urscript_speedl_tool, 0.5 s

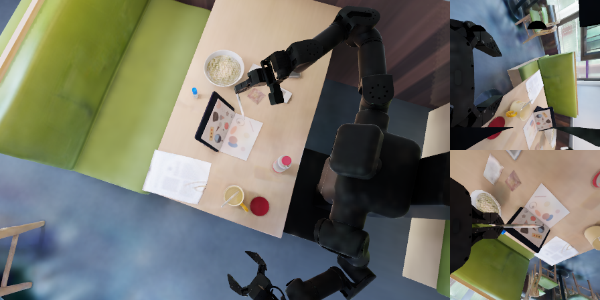R 58 1034 496, -53 85 5, -81 -49 -34, 5. L 44 1150 -218, -63 57 52, 65 2 76, 108. Camera 1290, 0 98 22, 100 0 0

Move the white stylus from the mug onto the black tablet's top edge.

speedl(in_tool([0.006, -0.007, -0.010, -0.04, -0.01, -0.05]), a=5) # right
rq_move(255) # right
speedl(in_tool([0.000, 0.000, 0.000, 0.00, 0.00, 0.00]), a=5) # left
rq_move(0) # left
